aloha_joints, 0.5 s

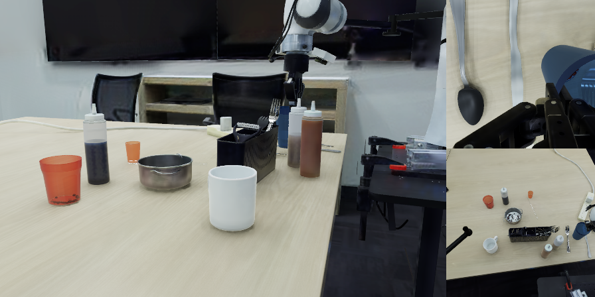R joints -2 4 -1 -150 13 153 -12, 427 -15 123, -1 10 -100, 7 99 10, 5. Camera 144 1145 257, 40 -89 -21, -91 -41 0
[-0.033, 0.069, -0.024, -2.624, 0.225, 2.676, -0.207, 0.05]

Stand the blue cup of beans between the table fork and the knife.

[-0.038, 0.022, -0.030, -2.676, 0.248, 2.692, -0.252, 0.00]
